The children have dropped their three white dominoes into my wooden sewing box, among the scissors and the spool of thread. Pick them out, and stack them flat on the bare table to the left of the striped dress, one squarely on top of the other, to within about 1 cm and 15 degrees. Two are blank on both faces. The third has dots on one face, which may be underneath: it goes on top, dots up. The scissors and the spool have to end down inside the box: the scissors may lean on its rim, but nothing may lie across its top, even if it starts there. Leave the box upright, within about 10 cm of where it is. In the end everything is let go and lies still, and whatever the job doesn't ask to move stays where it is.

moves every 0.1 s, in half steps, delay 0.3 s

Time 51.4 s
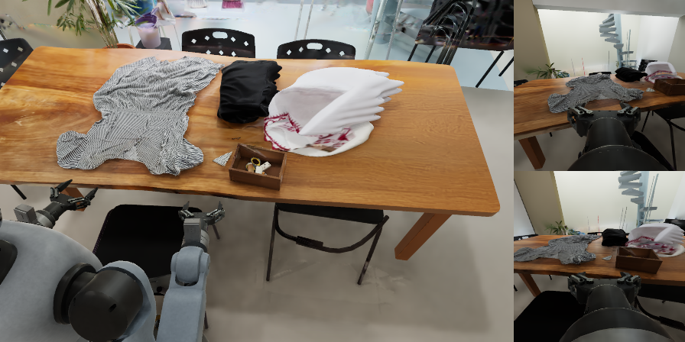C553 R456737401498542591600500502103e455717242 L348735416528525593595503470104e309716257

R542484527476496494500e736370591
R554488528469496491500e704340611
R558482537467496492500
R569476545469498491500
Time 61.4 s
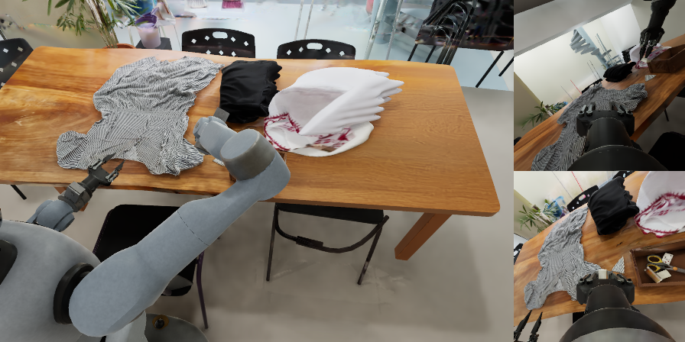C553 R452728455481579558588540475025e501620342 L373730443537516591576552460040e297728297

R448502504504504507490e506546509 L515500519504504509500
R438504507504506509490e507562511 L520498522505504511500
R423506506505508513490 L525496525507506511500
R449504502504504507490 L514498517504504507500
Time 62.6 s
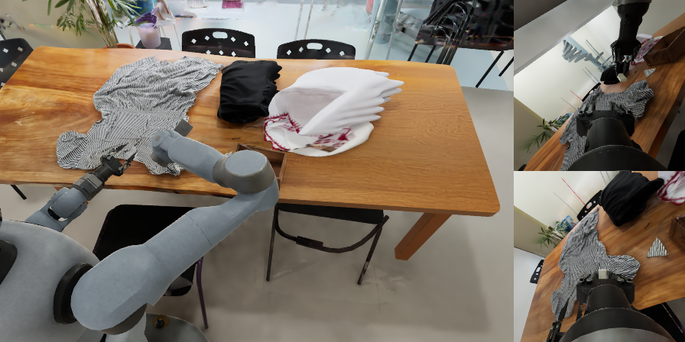C553 R416728460476568570575559469025e499647351 L382729452541514590563567462040e297729311

R451502504503504505490
R451500510504506507490e475552514
R443504503504504507490e474560512
R458506504502506508490
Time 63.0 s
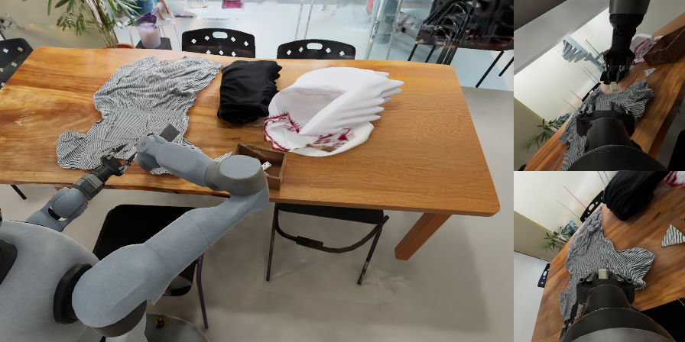C553 R404729461475563573569565468025e494656355 L382729453541514590563567461040e297729312

R466502504503504505490
R475500506503502505490
R480502503
R484500504503502503490
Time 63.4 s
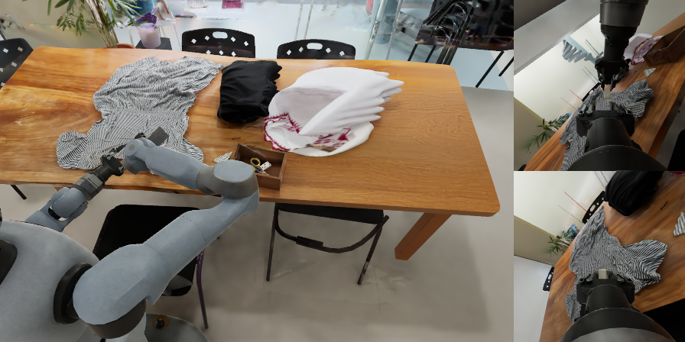C553 R394729462475560576565569467025e489664358 L382729453541514590563568461040e297729312

R484500504e488524503
R484502502500502502490e488526501
R484502502500504502490
R484500504
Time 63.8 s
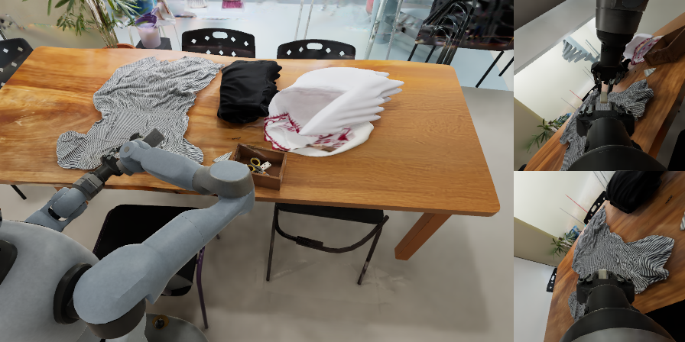C553 R391729463474558577563571468025e486666360 L382729453541514590563568461040e297729312

R492500502
hold
hold
hold
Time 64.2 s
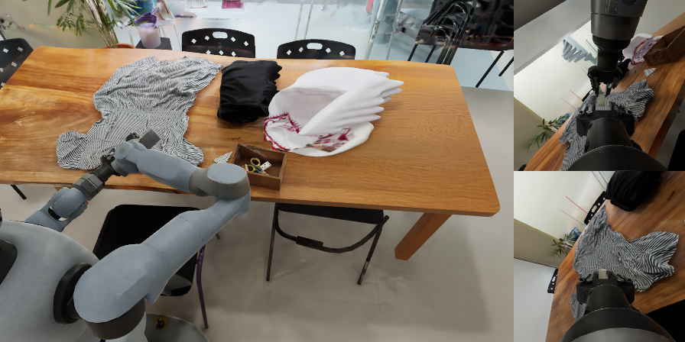C553 R387729463475557578562572468025e484669361 L382729453541514590563568461040e297729312

hold
L500502510500502500500
L501504520502504500500
L500504525
L499508523
L502504518
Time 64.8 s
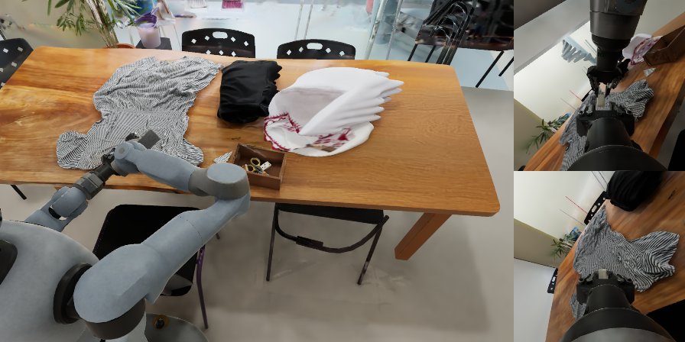C553 R387729463475557578562572467025e484669361 L383729454542513590562568461040e298729313

L506502515502502500500
L505502513
L503504514
L507502513
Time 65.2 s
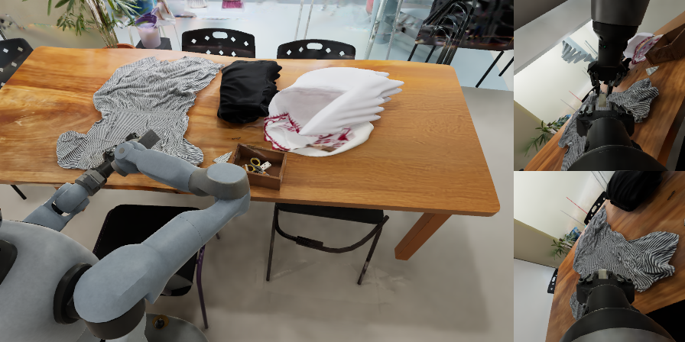C553 R387729463475557578562572467025e484669361 L383730458542513590562568461040e299729316

L506500509
L503500503500502498473
L502500500500502498473
L498498500500500500481
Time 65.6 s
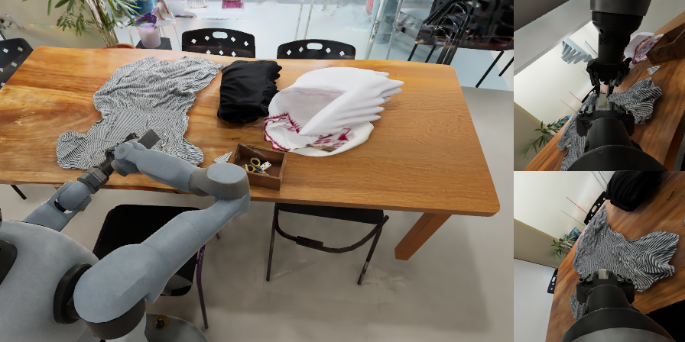C553 R387729463475557578562572467025e484669361 L383731461543512590562568461040e300730318

L498498500500500500489
L498498500500500500489
L498498500500500500489
hold
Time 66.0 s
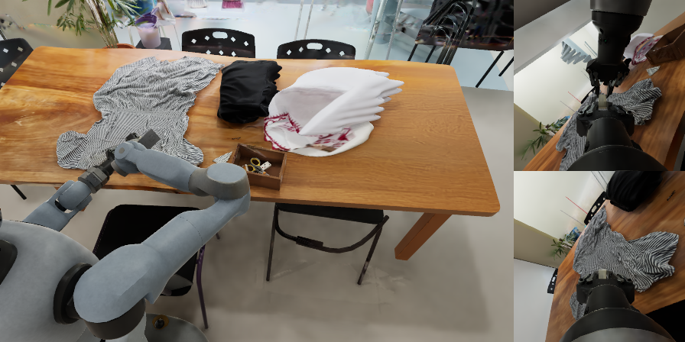C553 R387729463475557578562572467025e484669361 L384731461543513589562568460025e300730318

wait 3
R500500500500500502514
R500500498500500502511
R501502498500500500508
R497500497
R508492484 L485500487500498498490
R520484472498500499500 L467498475497496497490
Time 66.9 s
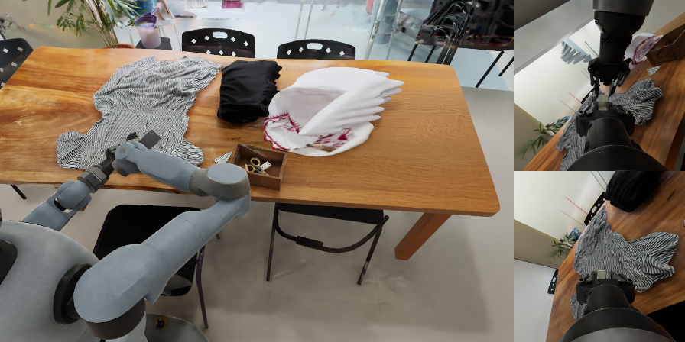C553 R388729464475557578561572468035e484669360 L384730461543513589562568460025e299730318

R545486475493504496500 L442502483492492494490
R564492483490504492500e537496473 L427498497490490492490
R567490486490504492500e536498471 L428502499490490492490
R539494491495504497500 L456502498495494495490
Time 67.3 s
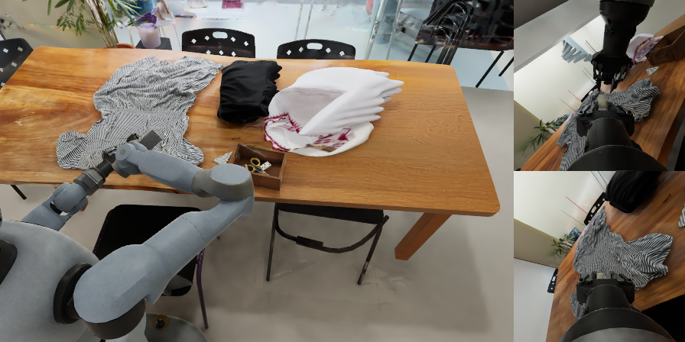C553 R391728460476558577562571466035e487668358 L379730458542513590564566460025e297729315

R539498493495502495500 L457506500492494494490
R558500492490502492500 L443506503489492490490
R578500498488506493500 L426504508490488492490
R549498500493504496500 L451504504493492496490
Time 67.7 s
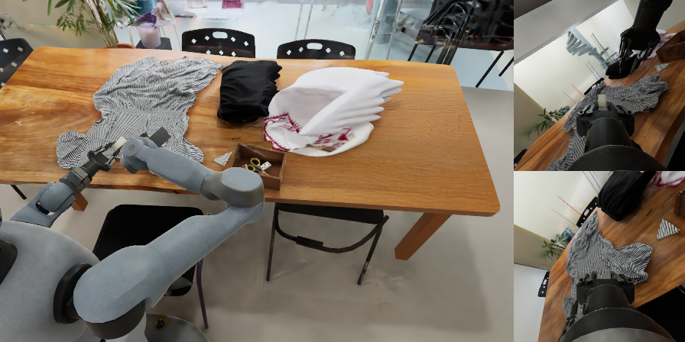C553 R402727458481564574564566460035e493666354 L367730459537517591570560461025e294728311

R551498500494504493500e515504484 L453506503492494494490
R563502495490504492500e518506479 L441506504489492490490
R575502496488506493500 L424506508489488490490
R549500498493504496500 L452504505492492494490
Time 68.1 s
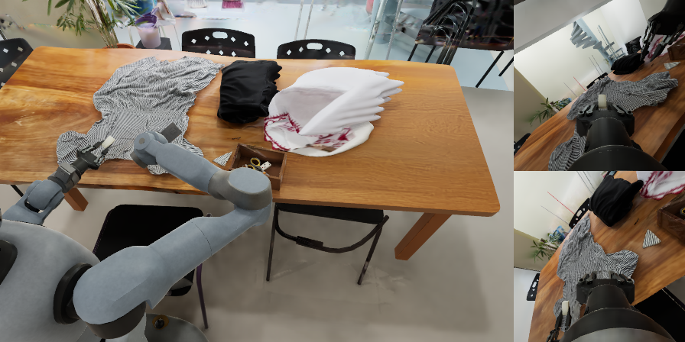C553 R414727457486570570566559454035e497663351 L355731460532521592576553462025e292727308

R549498500494504493500 L451508504492492494490
R563502495490504492500 L439508504490492492490
R580500497489506490500e516504480 L424506508488488493490
R553500499492504494500e509512486 L450506506492492494490
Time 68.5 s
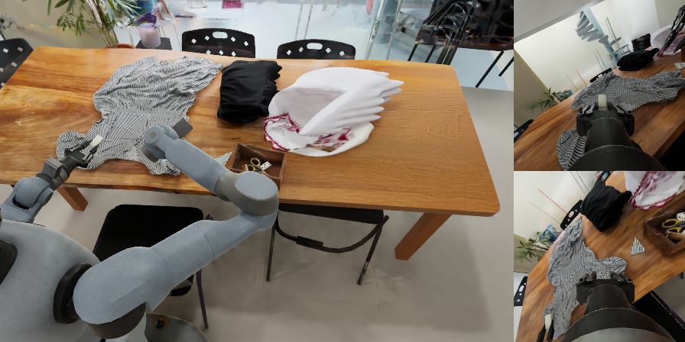C553 R426728456491575565568553449035e501663347 L343731461528525593581546464025e291726307

R547504499493504496500 L453508503492494494490
R563504495490504492500 L439510504490490492490
R580502497487506491500 L422508509487488491490
R553500497493506496500e506506490 L452508505492494494490
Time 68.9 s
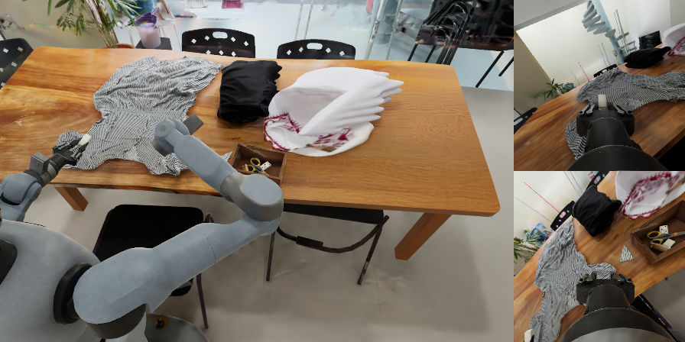C553 R438728455497580560569545444035e503662344 L332732463524529593586538466025e290726306

R553502497493506496500e506512490 L446506507493492496490
R562508493490504492500 L440512506489490490490
R577504496489506490500 L424510510489488490490
R553502497492504494500 L450510506492492494490
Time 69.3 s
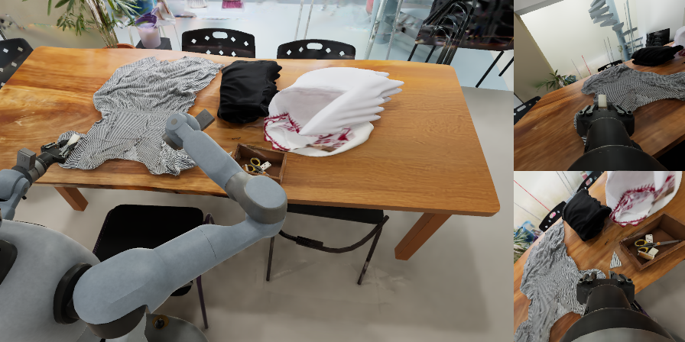C553 R450729454503584555569538439035e505661343 L320733464520535592590531469025e288725307

R553504497492504494500 L450514506492492494490
R564508493490504492500 L442518506489490490490
R579506493487506491500 L426520508489488490490e476484510
R553504497492506494500e501504498 L452514505492492494490e475484506
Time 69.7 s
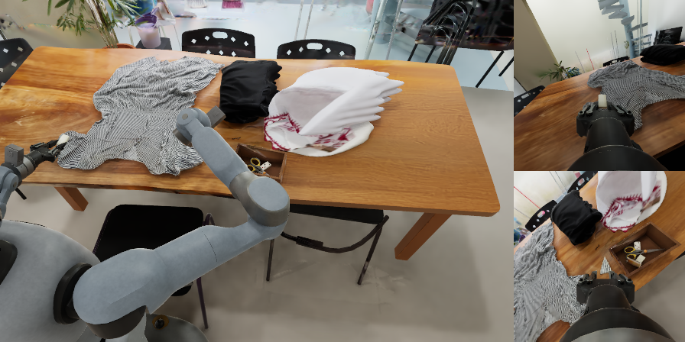C553 R462730453509587549570530435035e506661341 L308735465516539590593524473025e287724308

R553506497492506494500e500506498 L447520503491492496490
R560512492488504495500 L443526503489490490490
R574510492488506493500 L425528506489486490490
R555506497492504494500 L451522504492492494490e477484508
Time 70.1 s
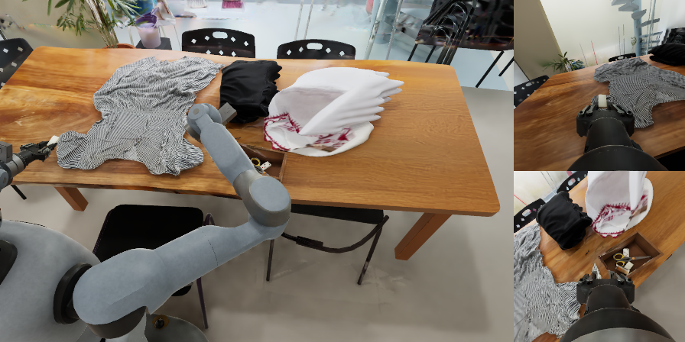C553 R475731452516589542569521431035e506660341 L297738466512545589596517478025e284722310

R550508496492504494500 L455524503492492494490e471478509
R554510493492504492500 L451530502490492492490
R556510493492504494500 L451534502490492492490
R546510495493504496500 L458522504493492496490
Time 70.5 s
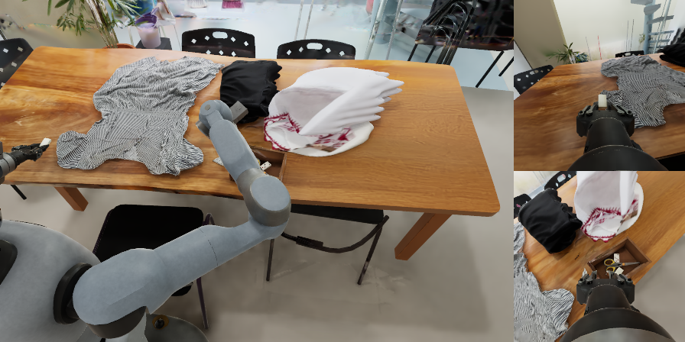C553 R486733450521591535568513428035e506659341 L285742467509549587598509484025e281720312

R536506495495504495500 L467518502495494495490e475480506
R526506498495502497500 L476514502495496495490e468474504
R522506497495500497500 L475516498
R520504497 L485518497496498499490
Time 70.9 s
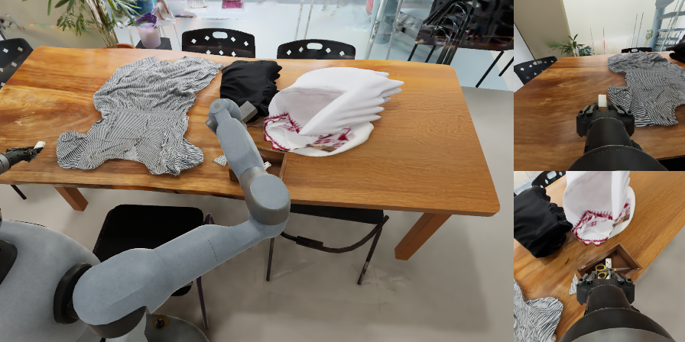C553 R496734449525592530566506425035e506659341 L277747468507554584599504489025e279718314

R516504498497502497500 L485514499497498497490
R516502498e499486504 L488510501497498497490e476476502
R514502499e500484502 L486510501e467470500
R518502500498502499500 L483512498498498500490
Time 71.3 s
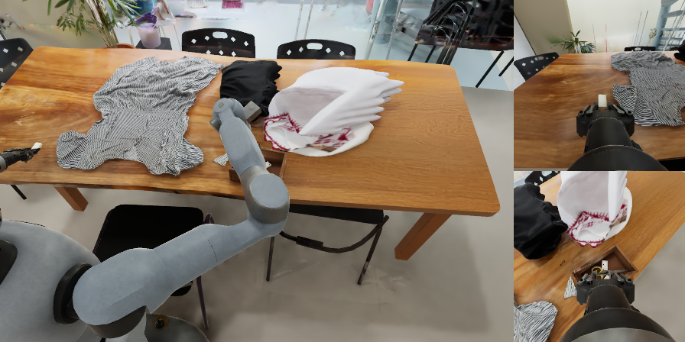C553 R500735448527592527566503425035e506659342 L273749468507556583600502491025e274714315

R512502499 L491516496
R504502499 L495510497e485486499
L500506498e485486499
L497506497
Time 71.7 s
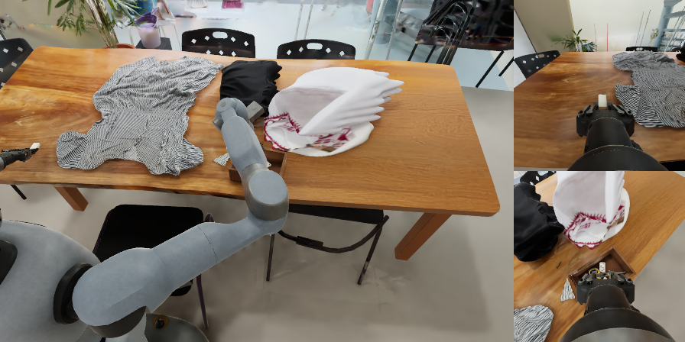C553 R503736448529592526565501424035e505657342 L270750468507556582600500492025e271711315

L501506498
L500504498
L500504498
hold
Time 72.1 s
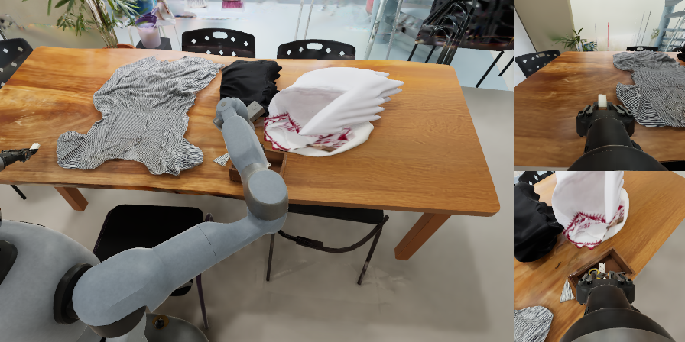C553 R503736448529592525565501424035e505657343 L270751468506557582600500492025e269709315

hold
hold
hold
R505514503 L494502510
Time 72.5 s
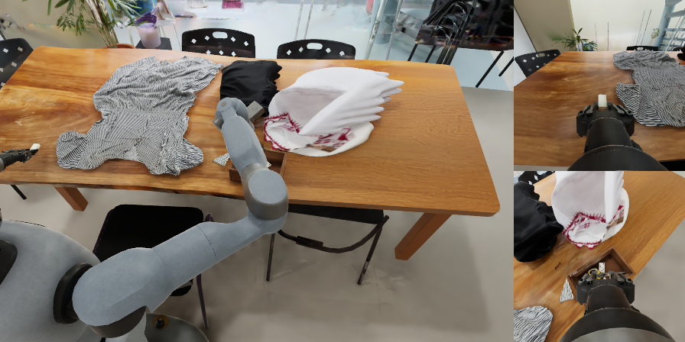C553 R503736448529592525565500424035e505657343 L270751468506557582600500492025e269709315

R510528508 L488504517
R517552510 L479504532500498498490
R520562514500502500500 L474506539e479470542
R518548506 L478504530e475464531
R516538506 L476508520498500500490
R515536511500502498500 L487510522
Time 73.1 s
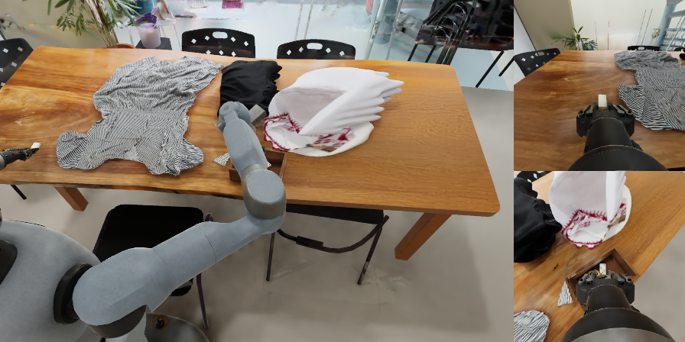C553 R505743450528592526565501424035e504659344 L268753472507557582600498493025e269708319

R514540507 L483506523
R512530505 L488502517
R511522503 L491506513e489482513
R507520504 L496508509501500498490e486480512
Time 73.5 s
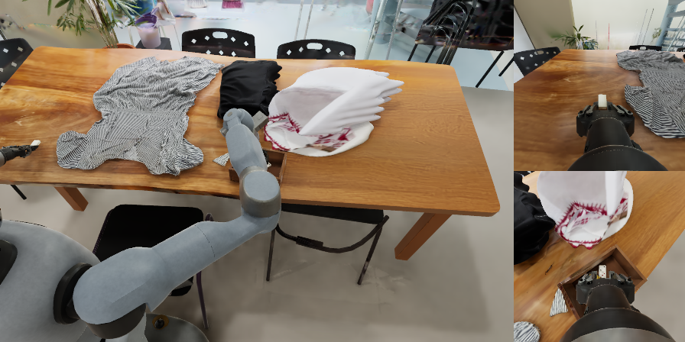C553 R508751452529592525564500424035e502662346 L265754477507558581600498492025e266704324

R507518502 L491508506
R505516503 L495508505
R505514503500502500500 L498504507
R505516503 L499508506
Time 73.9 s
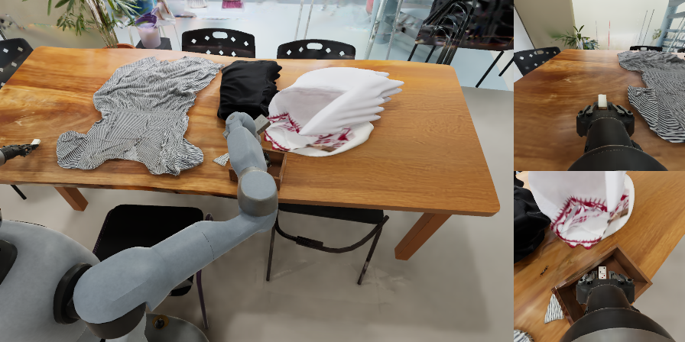C553 R510755453529592525564500423035e500664348 L263756479508557582600497493025e265701327

R505516503 L501510504e493488506
R504510501500500500478 L500504502500500500516e491488504
R502504501500500500478 L496498501499500502516
R502500501500500500485 L499494502500500500513
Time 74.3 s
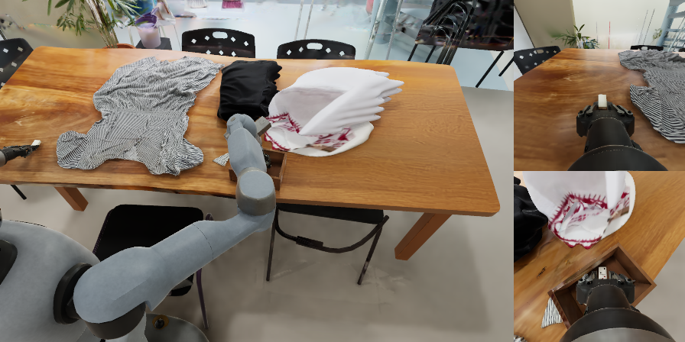C553 R510758454530592525564500423035e499665348 L263758479508557582600497493025e265701328

R502500500500500500490 L500496502
R502500500500500500490 L500496502
R502500500500500500490 L500496502
L500496502
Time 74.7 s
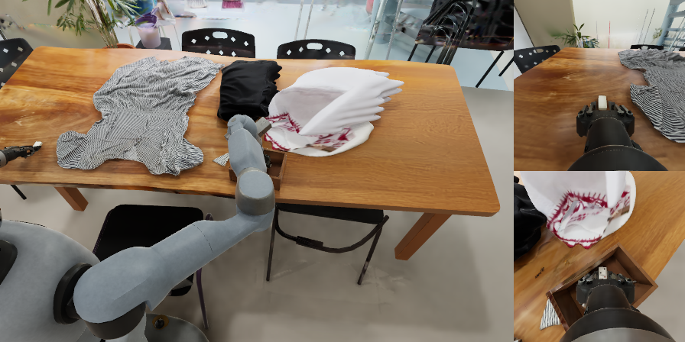C553 R510759454529592525564500423025e499666349 L263759479508558581600497493039e264700328

hold
hold
hold
hold
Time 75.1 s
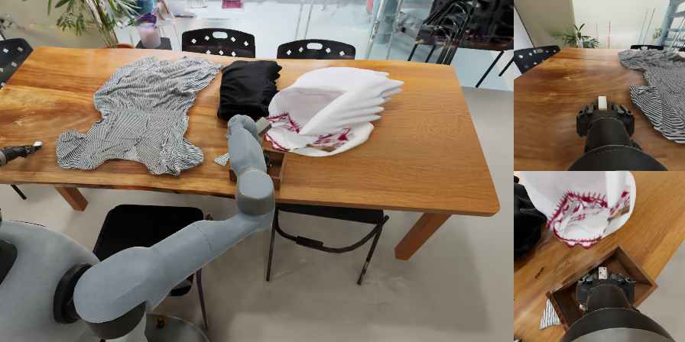C553 R511759454529592525564500423025e499665349 L263759480508557581600497493039e264700328

R508498498 L499486486
R514496497 L500472473
R519472493 L519454469504506509500
R518448491 L546444468508510515500
R508426498 L562448483510514516500e473466474
R496422501 L564458499510514516500e480468493
R490422502 L558468502508512517500
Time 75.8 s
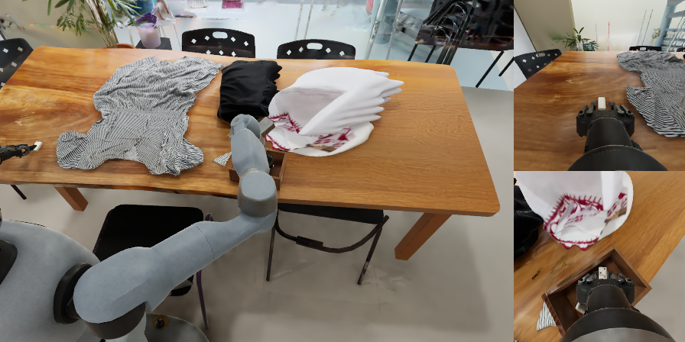C553 R514756452530592524564500423025e500664347 L264751475507556582600501491039e260697323

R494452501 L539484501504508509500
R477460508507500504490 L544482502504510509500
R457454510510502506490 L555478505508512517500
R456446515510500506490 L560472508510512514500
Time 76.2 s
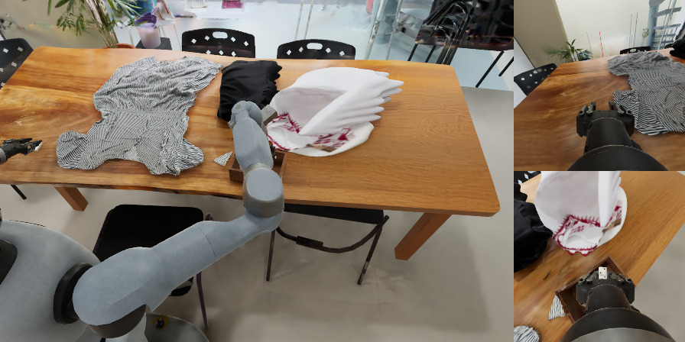C553 R515742452530592524564500423025e504659345 L275743474508552585598512483039e257692320

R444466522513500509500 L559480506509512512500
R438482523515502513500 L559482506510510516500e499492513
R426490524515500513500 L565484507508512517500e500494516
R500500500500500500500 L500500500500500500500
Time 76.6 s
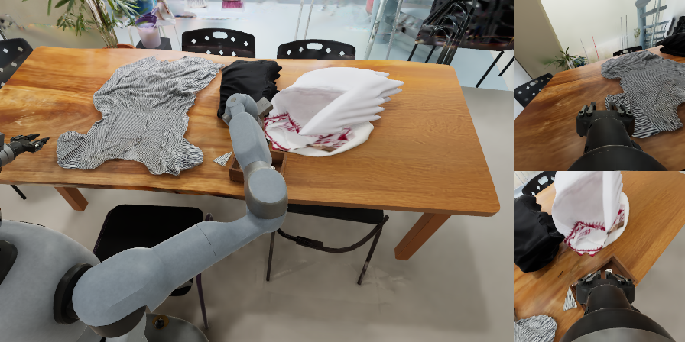C553 R508733454526592530562508422014e505657343 L284738475509548587595523477039e257691321

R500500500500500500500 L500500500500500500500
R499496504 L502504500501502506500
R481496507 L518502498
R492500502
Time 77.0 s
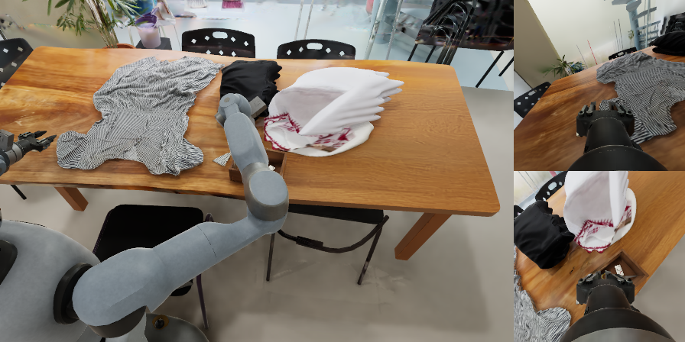C553 R501732457522591535561515422014e505657343 L291736477510546588592530474039e257691323

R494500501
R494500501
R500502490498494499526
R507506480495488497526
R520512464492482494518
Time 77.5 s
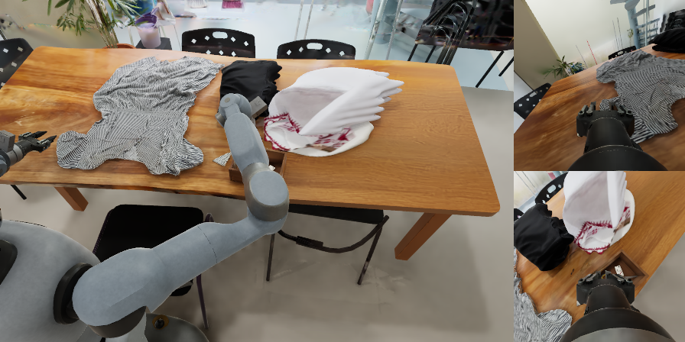C553 R500732457522591536561516422014e506657342 L292736476510545588591531473039e257690323

R525512457491478490500
R515510468494486493500
R508508475495488495500
R511506477495486495500
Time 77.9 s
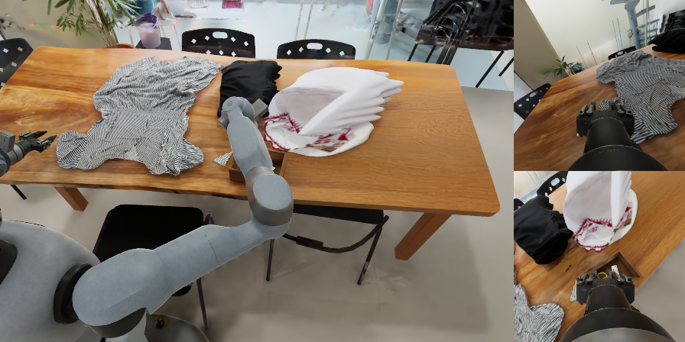C553 R503733452521591535569511428039e508657339 L292736476510545589591531473039e257690323

R515506476495488495500
R512504481495490497500
R506504484497492497500
R509502486497494497500
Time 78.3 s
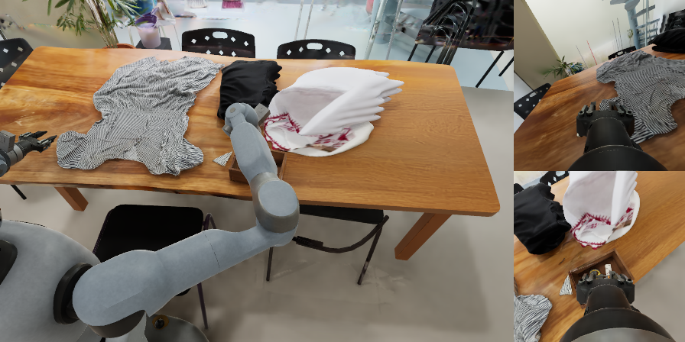C553 R505735447521592533576506435039e511656335 L292736476510545589591531473039e257690323

R505504486497494497500
R507504488497494497500
R507504486497492497500e506480492
R504502493e503478495
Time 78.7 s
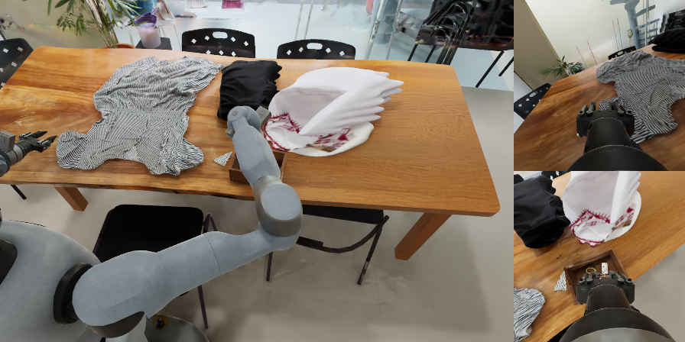C553 R507736443522592532579503439039e512655332 L292736476510545589591531473039e257690323

R503498497
hold
hold
hold
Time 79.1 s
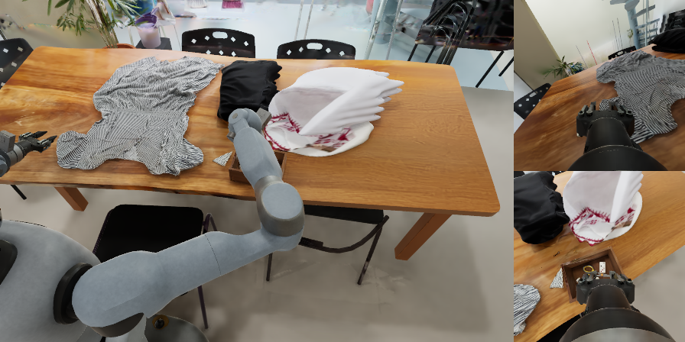C553 R508736441522592532582500442039e513653331 L292736476510545589591531473039e257690323

R503514505
R509528510
R518552514
R523564517
R518550508
